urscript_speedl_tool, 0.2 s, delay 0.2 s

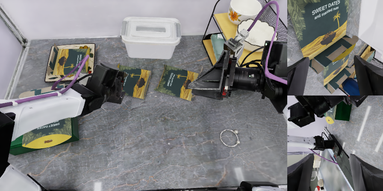R 138 443 276, -91 27 32, 35 91 23, 56. L -84 619 397, 9 70 70, 16 -71 69, 66. Camera 707, 0 87 49, 100 1 0

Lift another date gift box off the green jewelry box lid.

speedl(in_tool([0.017, -0.004, 0.044, 0.03, -0.11, 0.05]), a=5) # right
rq_move(88) # right
speedl(in_tool([0.079, 0.010, -0.059, 0.03, 0.05, 0.34]), a=5) # left
rq_move(56) # left
